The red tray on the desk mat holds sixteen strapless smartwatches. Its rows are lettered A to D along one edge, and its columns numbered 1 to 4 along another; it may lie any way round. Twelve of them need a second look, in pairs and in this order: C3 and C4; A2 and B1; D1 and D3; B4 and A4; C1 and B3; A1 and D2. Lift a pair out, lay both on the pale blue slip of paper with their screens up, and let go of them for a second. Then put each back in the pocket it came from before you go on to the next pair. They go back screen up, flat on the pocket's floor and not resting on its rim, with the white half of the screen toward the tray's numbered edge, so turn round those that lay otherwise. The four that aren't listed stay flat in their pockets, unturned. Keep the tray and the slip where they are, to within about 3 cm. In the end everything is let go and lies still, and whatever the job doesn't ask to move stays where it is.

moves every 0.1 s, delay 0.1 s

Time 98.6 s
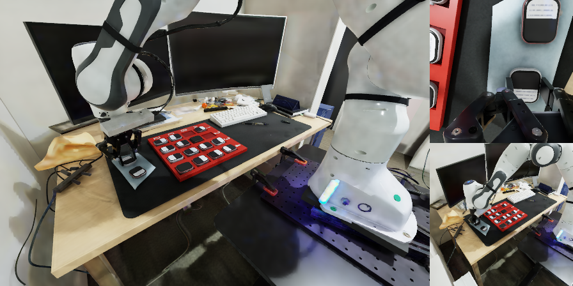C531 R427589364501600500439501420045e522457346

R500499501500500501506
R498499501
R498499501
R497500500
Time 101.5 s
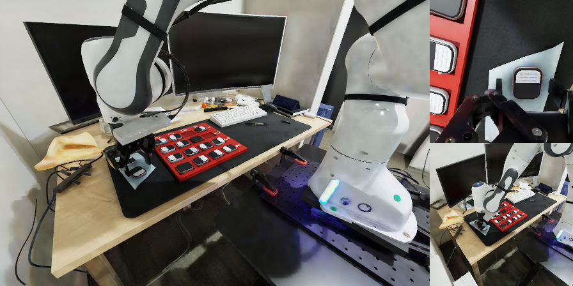C531 R442587350501600499440500420066e531446341

R495508497
R495508497
R495508497
R495507497
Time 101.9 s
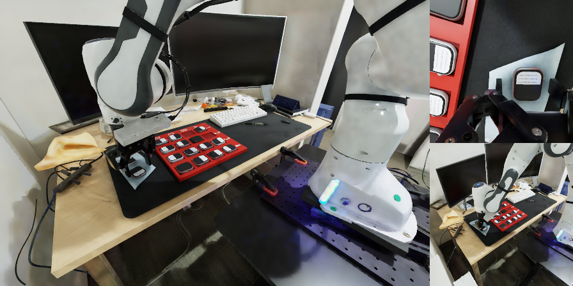C531 R442588350501600499440500420066e530446341

R495507497
R495506497
R495506497
R495505498
R495504499
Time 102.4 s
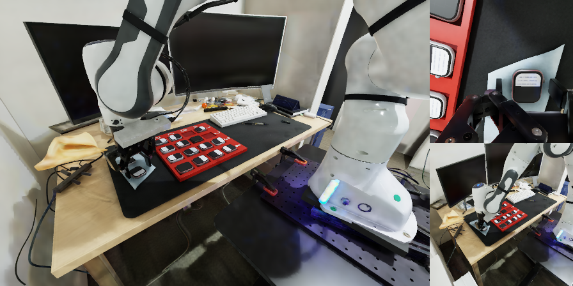C531 R442589350501600499440500420066e530446341

R495502500
R495500501
R497499502
hold
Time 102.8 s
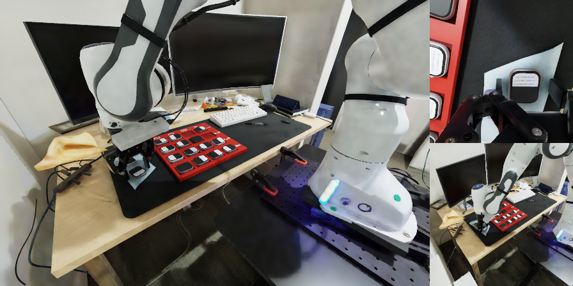C531 R441589349500600500440500420066e529447341

hold
R502500501
R502500501
R502500501
R502500501
R502500501
R502500501
R502499501
R502499501
R502499500
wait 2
